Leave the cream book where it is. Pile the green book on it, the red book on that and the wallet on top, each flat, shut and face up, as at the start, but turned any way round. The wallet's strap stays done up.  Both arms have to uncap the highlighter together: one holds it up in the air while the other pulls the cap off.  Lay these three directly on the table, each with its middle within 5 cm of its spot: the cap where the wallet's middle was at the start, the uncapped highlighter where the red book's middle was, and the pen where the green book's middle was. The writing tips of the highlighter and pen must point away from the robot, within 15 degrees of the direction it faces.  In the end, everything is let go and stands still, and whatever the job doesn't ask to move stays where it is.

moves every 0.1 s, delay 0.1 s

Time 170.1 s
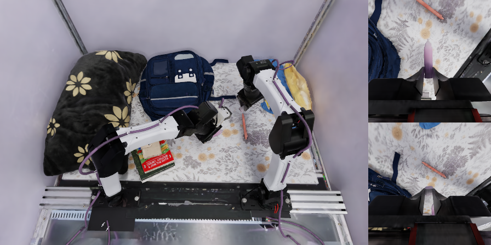C559 R564699389528594519552502415023 L524706357554578531552498415023

R506497508503502498490 L482517490496499508490
R505497507503502498490 L482516490496499508490
R503497507503501499490 L483514491496499507490
R502497506 L488507494498499505490
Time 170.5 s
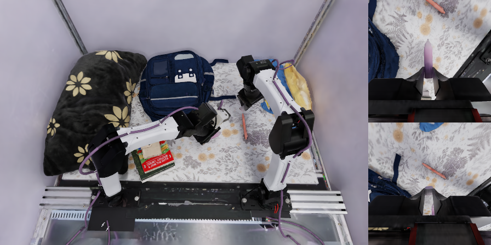C559 R565699389529594520552502414023 L522709356551581529552498415023

R501498504 L494501498
R500498503 L499497500
R500498502 L500495502
L501495503
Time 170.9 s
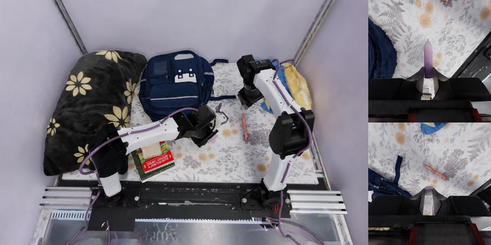C559 R565698390530593521551503414023 L519711355548584527553498415023

L501495502
L501495502
R500502499 L502496501
R500502499 L502497501
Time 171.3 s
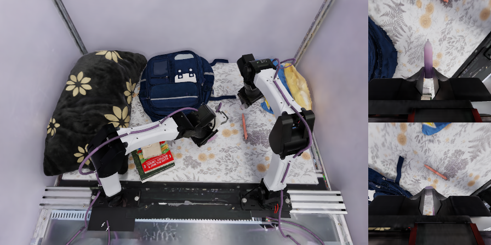C559 R565698391530593522551504414023 L519711355548583528553498415023

R500502499 L502499501
R500502499
R499502499
R499502499 L502499500
R499502499 L502499500
R499502499
R499502499
R499502499
R500502499
R500502499
R498504502499498500490 L502500501501497499490
R496506504499495500490 L502501502501495498490
R493512512498489501490 L503503502502489497490
R490517519497483501490 L503506502503484496490
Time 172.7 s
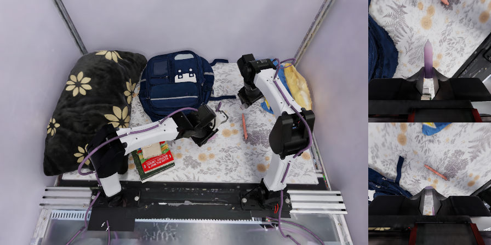C559 R565698391530593522552504415023 L519710355548582530555498416023

R485523526496477502490 L502509501504478495490
R481524531496473503490 L502510502506475494490
R480522534497471504490 L503508505507472494490
R479520534498471504490 L503506508508471493490
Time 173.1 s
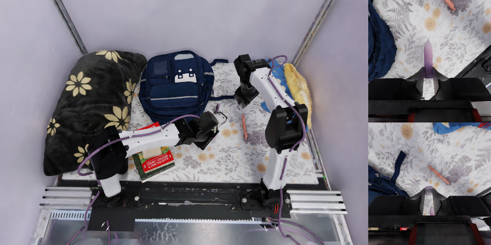C559 R563705397526594522566499425022 L521713354545580541568499427023

R479520534498470504490 L503505510509470494490
R479520533498470503490 L501510510509469495490
R478521532497469503490 L499515510509469497490
R478521532497469503490 L498520510508468498490
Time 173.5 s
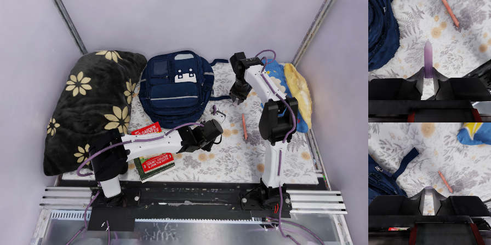C559 R559712406518595524583498444022 L523712355539573557584498445023

R477521530497469503490 L497522510508468500490
R477522528496469503490 L497518511509468500490
R479525521496473502490 L498513511510469500490
R480527515496476502490 L496511510511469501490
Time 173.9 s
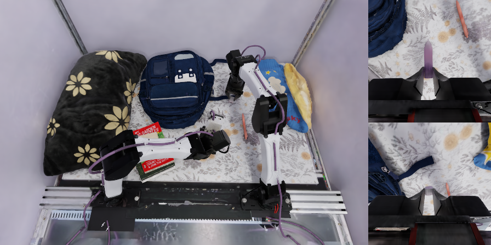C559 R555718417511596525594498466022 L525717355524568569595498469023

R484531505496482501490 L493517509510472503490
R486530503498487502490 L489524508509475505490
R488526503500492503490 L486531506506482506490
R489525502500494503490 L484535506505488507490
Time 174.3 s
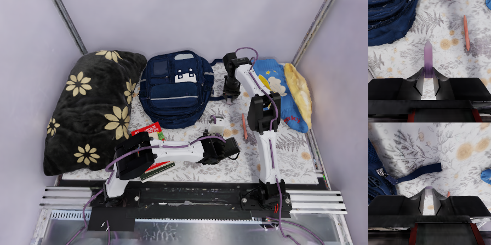C559 R553726419508597523598497480022 L527720356509562578600496491023

R489520501500495503490 L486531505504492506490
R490514502501496503490 L488528504504495506490
R490512501500497503490 L488526503503496506490
R490509500500497502490 L487525502503497507490
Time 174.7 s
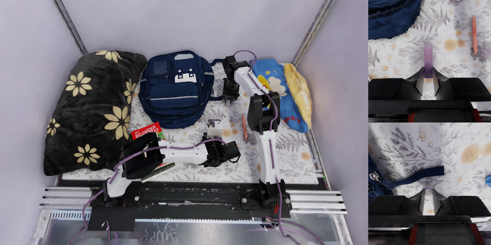C559 R553731419507597523598497481022 L527725357504561579600496498023

R490507500500497502523 L487521502502498508490
R491507499500497502523 L487518502503498508490
R491507498499497502522 L487516501502498508490
R492507498499497502500 L486516502502498508490
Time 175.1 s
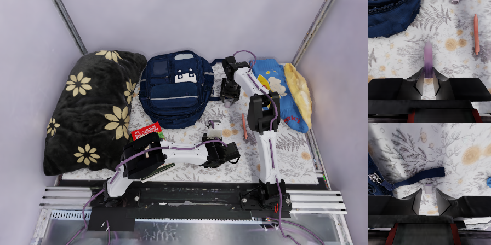C559 R552732420506597524598498482044 L527727357504561579600495498023

R493504499499498502500 L486517501502498509490
R496503499 L486516501502499508490
R499503499 L489511500501499506490
R501498499 L493504500501500504528
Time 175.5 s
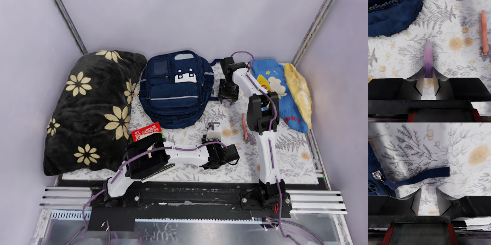C559 R550732420504597524599500484044 L524731357500560580600500500023

R501493499 L499497501501500501528
R502477497 L499494500500500501526
R503462496 L500491500
R502461497 L500491500
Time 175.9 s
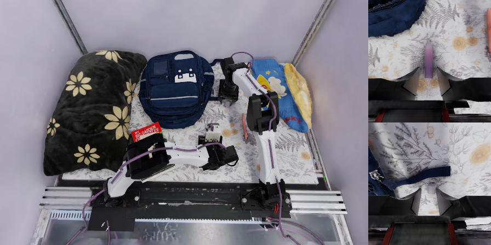C559 R550732419504597523599499484044 L523731358499559581600502500050

R505451487 L501475500
R508446473 L501461500
R509446470 L497451500
R508444475 L496444501500501495500
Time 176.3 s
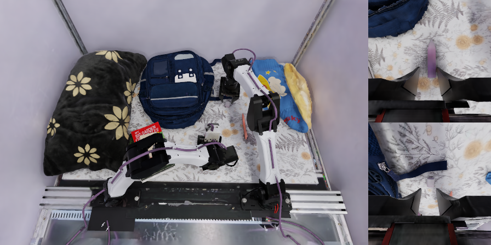C559 R551725416505598520599499484044 L521730357496559581600507500050

R506450483504500500500 L495444501500501494500
R505464485 L495450501500501495500
R505475486 L495460502500501496500
R505480487 L496471502
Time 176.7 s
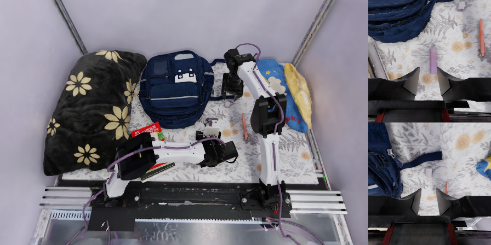C559 R552716412504597522599499484044 L519718357497559581600505500050

R504478490 L497473503499501497500
R503477493 L497472504499500496500
R503476494503500500500 L497471504499500496500
R503475495504500500500 L497470504500500495500
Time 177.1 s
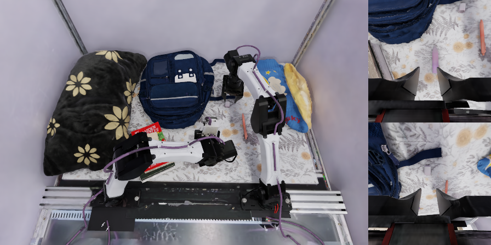C559 R552716411505598520599498485044 L518717357496559581600506500050

R503475495504500500500 L499470503500501495500
R502477496504501500500 L499470503500501495500
R502483497 L500473503500501495500
R502494499 L500476503499501495500
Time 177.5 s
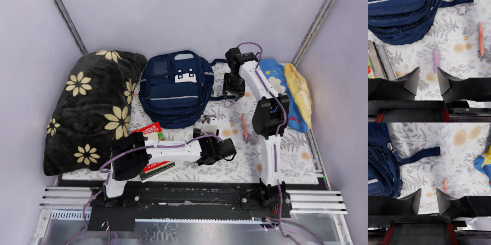C559 R552710410504597523599500485044 L516714357497559581600506500050

R502504500 L501479503499501495500
R501508500 L502480503499500495500
R501508501 L502481503499500495500
R501507501 L502481503499501495500
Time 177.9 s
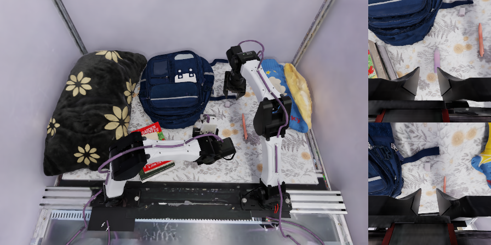C559 R552708410504597525599500485044 L516713357496559581600506500050

R501507501 L504482502499501495500
R500507501 L505486501499501495500
R500507501 L505493499499501497500
R500507501 L503502498
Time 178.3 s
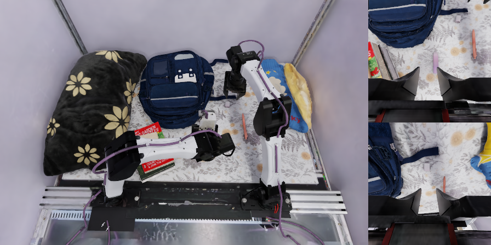C559 R553708410505597525599499485044 L516707358499558581600501500050

R499506501 L501507498
R499505501 L500506499
R499503501 L500505499
L500505500
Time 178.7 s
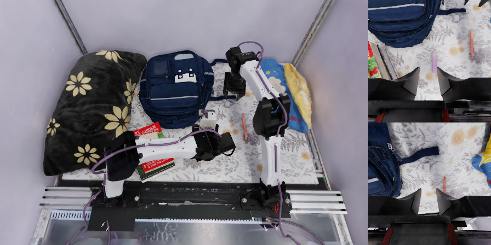C559 R553710410505597523599499484044 L517707358500559581600501499050

R500498501 L500505500
R500498501 L499505500
R500498501 L500505500
R500498501 L500505500
R500498501 L500505500
R500498501 L500504500
R500498501
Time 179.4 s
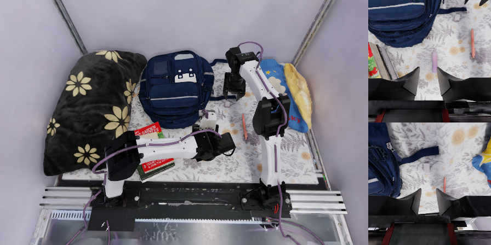C559 R553710410505597523599499484044 L517708358500559580600501499050

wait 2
R500498501
R499506506
R499513511
R498525518
R498537524
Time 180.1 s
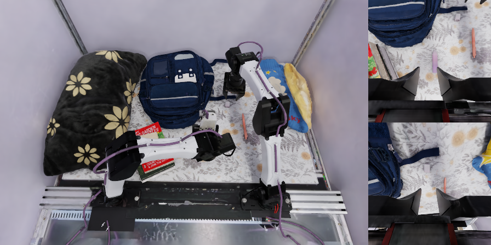C559 R552711411505597524599499484044 L517708358499559580600502499050

R498539525
R499538523
R500535520503500501500
R501530516504500502500
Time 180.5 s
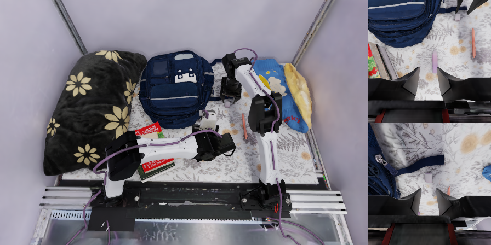C559 R551724415506598521599498484044 L517708358499559580600502499050

R503532510
R504529505
R503523504
R503515504
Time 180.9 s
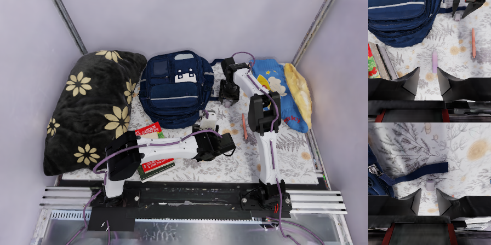C559 R551731417505597523599499484044 L517708358499559580600502499050

R503510503
R503507502499499500460
R503507501498499500460
R504507500498499500467
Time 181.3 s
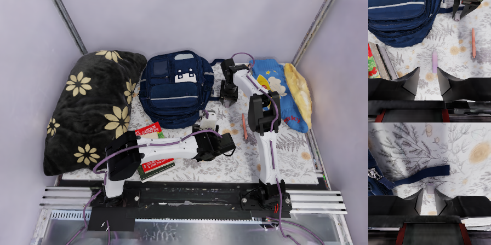C559 R551733418505597525599499484028 L517708358499559580600502499050

R505507500498499500478
R503507500498499500478
R503506500498499500478
R503504500
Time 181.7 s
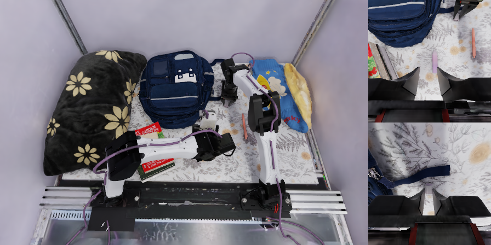C559 R551733418504597525599499485023 L517708358499559580600502499050

R503502499
R502500500
R502497500
R500497503
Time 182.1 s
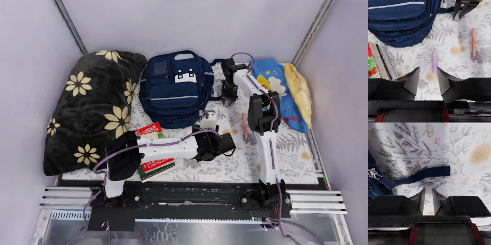C559 R551733418504597524599500486023 L517708358499559580600502499050

R499497505
R498498507
R497498506
R497500504
